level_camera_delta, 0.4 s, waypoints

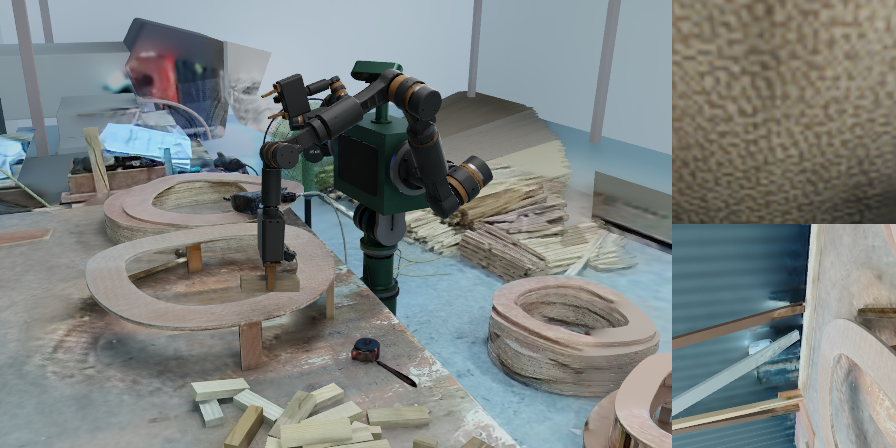R -242 375 2252, -84 26 -48, 23 97 11, 72. L -145 587 1246, -4 98 -17, 19 -16 -97, 50. Base. Head 30 45. Camera 841, 0 34 94, 100 0 0

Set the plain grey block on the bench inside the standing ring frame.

R501500501500500500500 L400548712510521497457 B500500499 E499501
